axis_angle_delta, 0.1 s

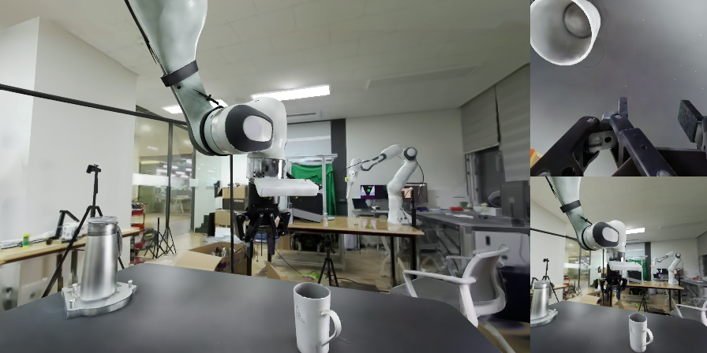R 550 -80 216, 9 10 -99, -78 62 -1, 48. Camera 88 -305 353, 90 42 8, 42 -91 0

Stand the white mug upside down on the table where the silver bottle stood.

position: 1.8 -7.8 -2.1; rotation: 0.36 -0.01 0.93 3.2; gripper: 4.8
